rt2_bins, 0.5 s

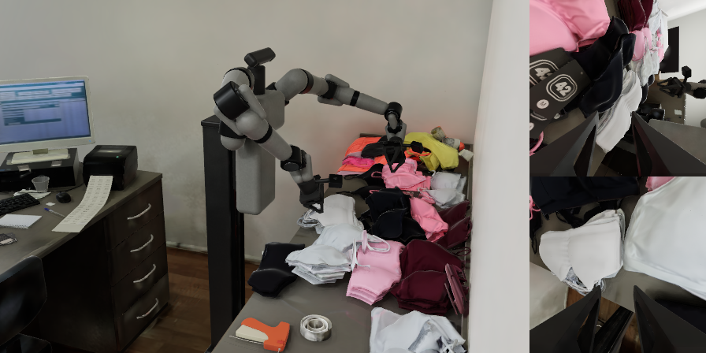R 291 -84 146, 28 48 -83, 25 -87 -42, 38. L 447 329 170, 7 -87 -50, -25 -50 83, 40. Base. Camera 747 -1674 849, -36 87 -34, 93 38 0

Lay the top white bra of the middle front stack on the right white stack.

0 144 146 96 128 128 134 141 111 159 162 129 110 160 141 128 128 127
